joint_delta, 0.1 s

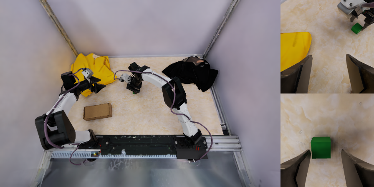R joints 40 136 115 -49 -15 -39, 384 42 32, 7 42 -90, 99 -17 0, 55. L joints 17 78 45 0 62 29, 357 261 174, 62 -74 -27, -76 -65 2, 60. Camera -111 -19 855, 49 3 -87, 0 -100 -3

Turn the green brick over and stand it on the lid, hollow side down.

R509515503504506506501 L500500500500500500501
